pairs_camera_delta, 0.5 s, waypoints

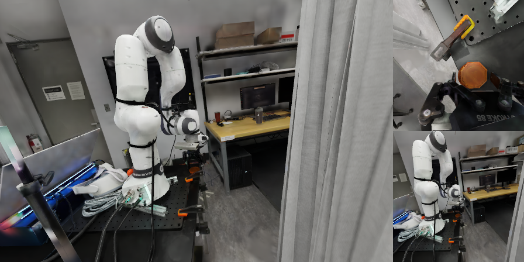R -11 226 846, 6 99 15, -87 -2 49, 81. Camera 468, -13 -95 -28

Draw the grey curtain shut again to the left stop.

position x=+9 y=-97 z=-17 rotation rx=+1.1 ry=+1.2 rz=-0.2 grip=-1
